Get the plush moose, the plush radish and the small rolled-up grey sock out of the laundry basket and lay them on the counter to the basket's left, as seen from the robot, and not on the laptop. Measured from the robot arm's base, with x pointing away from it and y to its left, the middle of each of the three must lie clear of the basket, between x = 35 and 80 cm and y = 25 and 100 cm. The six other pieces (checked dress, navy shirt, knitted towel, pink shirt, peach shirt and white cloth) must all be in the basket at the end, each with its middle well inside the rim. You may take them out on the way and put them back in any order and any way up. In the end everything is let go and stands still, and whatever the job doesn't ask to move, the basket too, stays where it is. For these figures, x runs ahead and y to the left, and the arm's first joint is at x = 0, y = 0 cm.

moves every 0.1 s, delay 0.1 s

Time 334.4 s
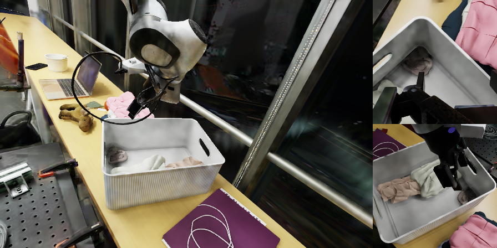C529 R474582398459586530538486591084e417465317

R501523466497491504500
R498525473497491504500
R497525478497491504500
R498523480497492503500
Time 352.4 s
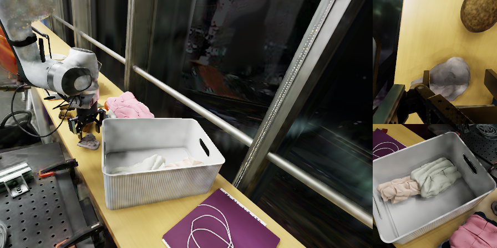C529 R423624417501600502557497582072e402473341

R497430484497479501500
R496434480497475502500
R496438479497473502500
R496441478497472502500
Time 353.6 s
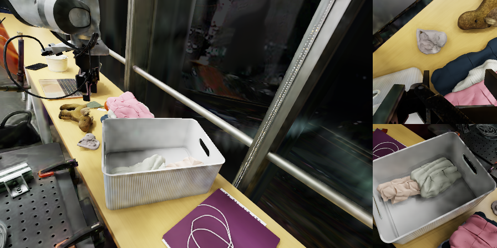C529 R426581419502600502485498599072e393457319

R515469503497471503500
R517472506497472503500
R520478510497472503500
R522483514497471503500
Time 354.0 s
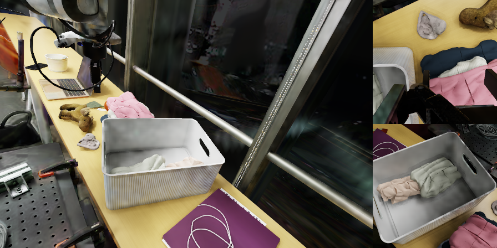C529 R432573423503600503459499591072e394458320

R526490518496471503500
R530494521496471503500
R533496523496471502500
R535497525496470502500
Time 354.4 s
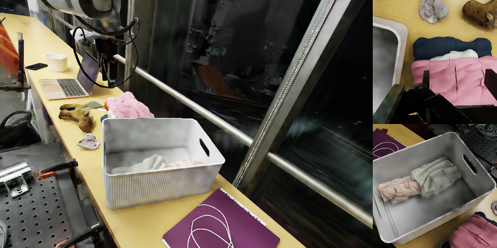C529 R440571430502600503436499577072e399461324

R536497526496470502500
R536497527496470502500
R536496527497471502500
R533496525497473502500
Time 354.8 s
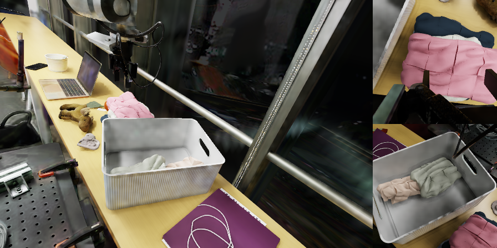C529 R451572438502600502418500557072e406467332

R525495518497478502500
R521494515497481502500
R517493512497483502500
R515492509497485502500
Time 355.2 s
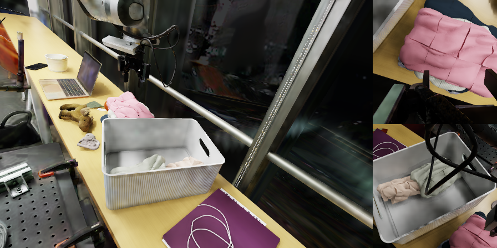C529 R459573444502600502409501541072e411473337

R513492507497487502500
R511492504498489502500
R507492501498491502500
R505491499498492502500
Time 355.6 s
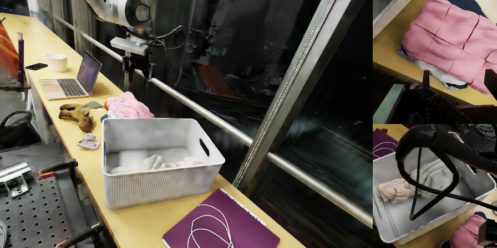C529 R463573448502600502405501533072e413477340

R505491499497492502500
R506491499497491502500
R507491500498491502500
R505492499498492502500
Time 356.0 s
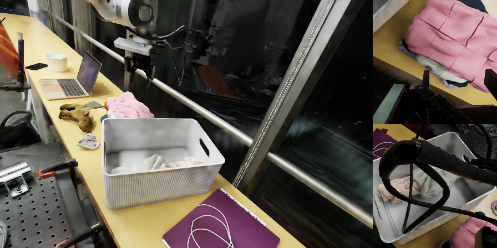C529 R465573449502600502404501528072e415479342

R503492496498494502500
R501492495497495502500
R499491493497496502500
R499491493498496502500
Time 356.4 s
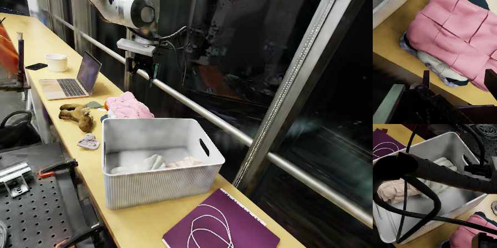C529 R466573450502600501403501526072e416481342

R499491493498496502500
R499492494498497502500
R500493495
R499496497
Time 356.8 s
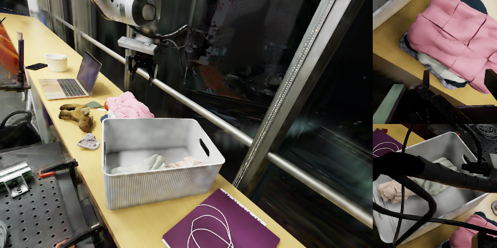C529 R466571449500600500403500523072e416481342

R499499498
R498500499
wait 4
R494511504501498500507
R489521510501496499507
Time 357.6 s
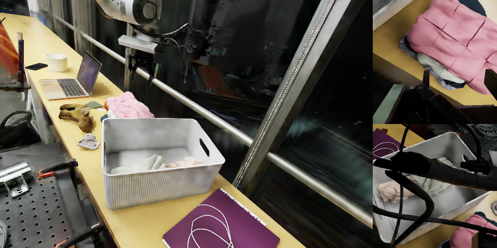C529 R465571449499600499402500522075e416481343

R484532516502493499500
R483540523503491498500
R482545526503490498500
R488535522503493498500
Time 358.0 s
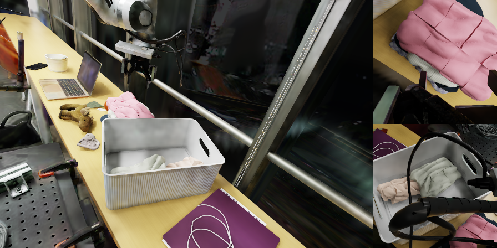C529 R460580452499600499401499515079e416483345

R491535521503494498500
R493536520504494498500
R493538521504493498500
R495531518503495498500
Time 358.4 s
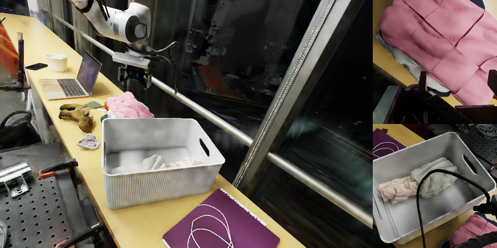C529 R456590456500600500400500508079e416488348

R497530515503497498500
R500527513503498498500
R503523512503499498500
R504521510502499498500
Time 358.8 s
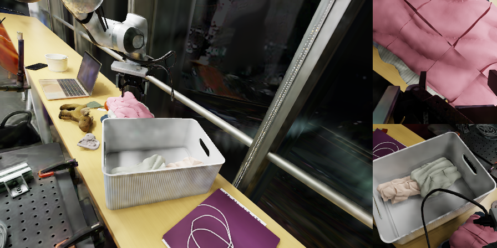C529 R454598458500600501400500506079e417491351

R504519510502500498500
R505517510502500498500
R505513510503500498500
R506512510503500498500
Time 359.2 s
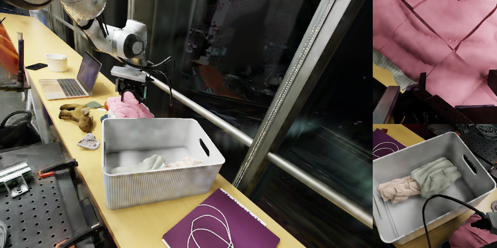C529 R454603458499600501400499505079e418493352

R506512510503500497500
R506513509502500497500
R506515509502500497500
R506515509502500498500
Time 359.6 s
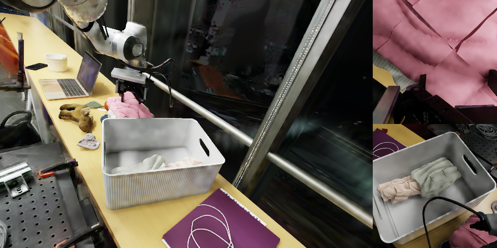C529 R454604458499600501400499505079e418494352

R506513508
R506512508
R506511508
R505511508502500498500
R505511508502500498500
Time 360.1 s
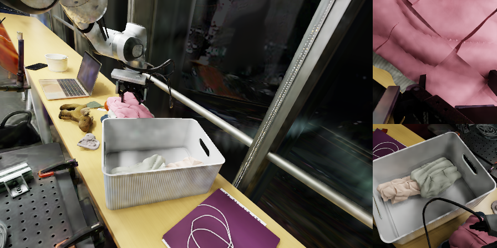C529 R454605458500600501400499505079e418495352

R505510507
R504509506
R503505503
R503500501
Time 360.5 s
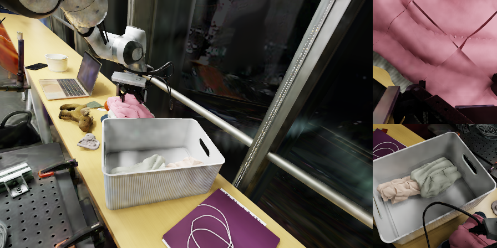C529 R454608460501600503400500505079e418497353

R503498500
R503498500
R503498500
R502498500
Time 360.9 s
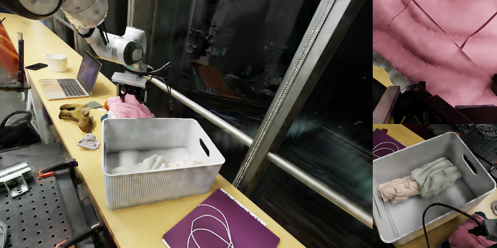C529 R455608460501600503400501505079e418497354

R502498500
R501498499
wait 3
R500499499500500500460
R500499499500500500460
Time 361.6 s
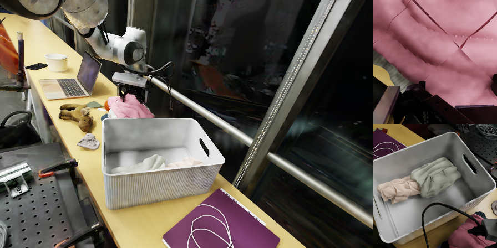C529 R455608461501600503400501505076e418497354

R500499499500500500460
R500500497500500500460
R500501496499500500460
R499501496499500500460
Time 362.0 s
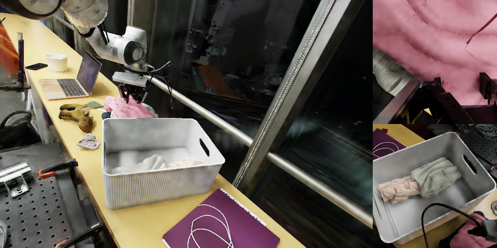C529 R456607461502600504400501505048e418497354

R498501497499500500460
R496500497499500501460
R495500498
R495500498
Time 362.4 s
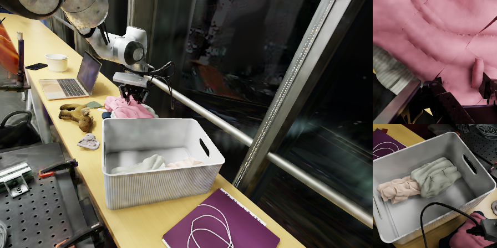C529 R456607461502600503400502505047e418497354

R495500498
R496500498
R496490498
R496481498
R496470498
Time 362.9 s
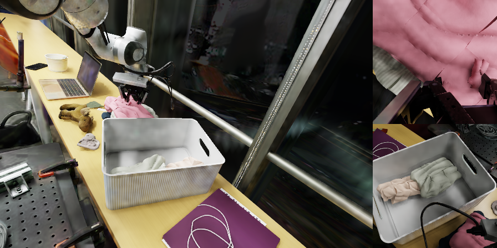C529 R456607460502600503400502505047e418496353

R496460498
R497445498500504501490
R497433497500508501490
R497423498500516502490
